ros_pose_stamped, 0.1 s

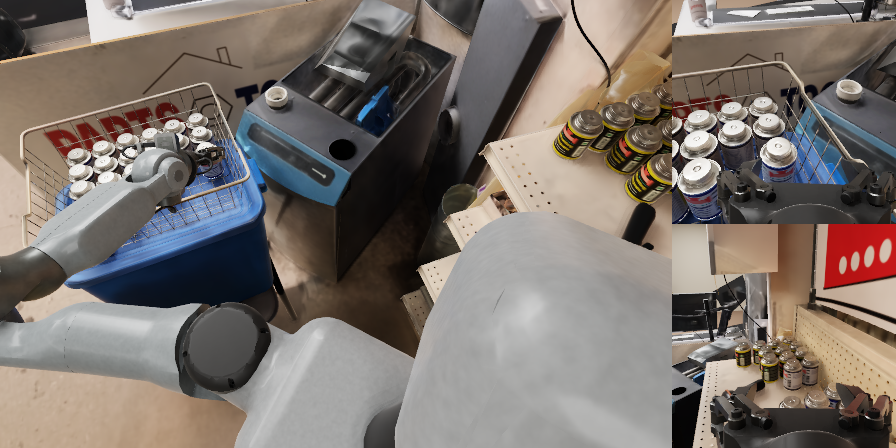R 293 -581 290, 85 45 -27, 48 -88 1, 89. L 399 663 -110, 66 39 -65, 53 -84 4, 89. Camera -32 55 714, 42 22 -88, 46 -89 0
right_pose: {position: {x: 0.2929, y: -0.5808, z: 0.2897}, orientation: {x: -0.773, y: -0.199, z: -0.585, w: 0.143}}
right_gripper: {position: 0.0894}
left_pose: {position: {x: 0.3986, y: 0.6627, z: -0.1099}, orientation: {x: -0.869, y: -0.260, z: -0.409, w: 0.100}}
left_gripper: {position: 0.0894}

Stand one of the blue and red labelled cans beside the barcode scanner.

left_pose: {position: {x: 0.3834, y: 0.6736, z: -0.1269}, orientation: {x: -0.871, y: -0.278, z: -0.385, w: 0.123}}
